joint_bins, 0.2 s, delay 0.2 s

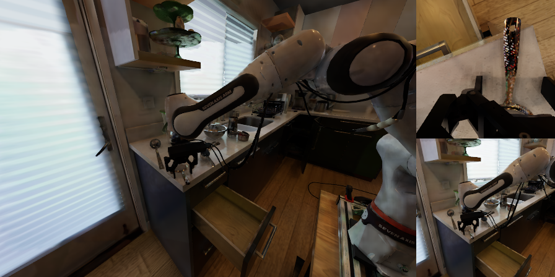R joints 25 36 -1 -86 0 122 47, 647 292 8, -1 0 -100, 40 92 -1, 72. Camera 234 582 377, 62 -69 -37, -74 -67 1

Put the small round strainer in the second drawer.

128 128 128 128 128 128 128 208
